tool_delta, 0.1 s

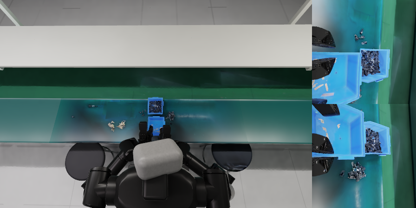R 31 1208 348, -3 70 71, 100 5 -1, 5. L -82 1208 366, 7 70 71, 100 -8 -2, 20. Camera 1297, -2 91 41, 100 2 0

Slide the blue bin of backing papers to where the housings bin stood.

R500500500500500500495 L499500500500500500480
